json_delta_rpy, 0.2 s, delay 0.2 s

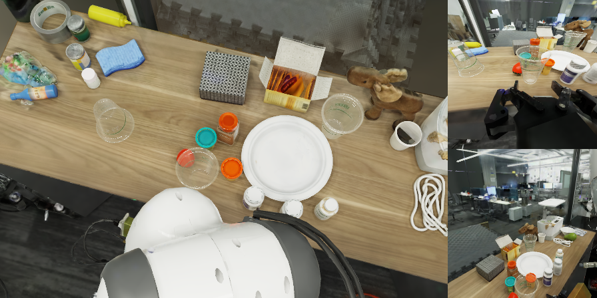R 429 192 53, 91 -10 -41, -11 -99 0, 81. Camera 259 62 1082, 28 8 -96, 26 -97 0

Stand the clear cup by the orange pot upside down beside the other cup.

{"arm": {"position": {"x": 0.1, "y": 0.6, "z": 0.5}, "grip": 1.00}}
